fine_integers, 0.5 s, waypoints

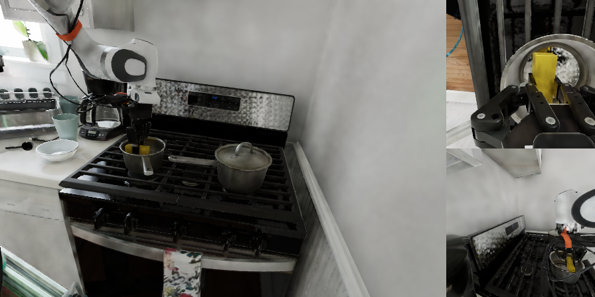R 466 -59 108, -15 0 -99, 95 27 -15, 28. Camera -107 -603 480, 85 34 -41, 41 -91 10
46608,-5930,10840,-18192,-24029,1341,2769

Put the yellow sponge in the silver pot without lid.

46811,-6744,7831,-17978,-24073,1307,0
